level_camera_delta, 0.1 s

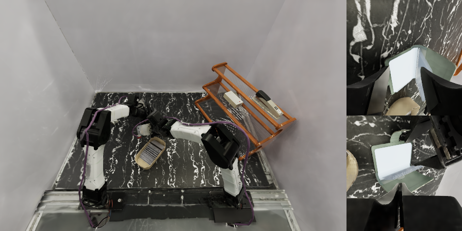R -79 727 488, -40 75 53, -20 -64 75, 0. L -124 780 564, 58 74 35, 74 -66 17, 52. Camera 812, 1 79 62, 100 -1 0

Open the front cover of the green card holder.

R499501498500499500500 L499503497500503490488
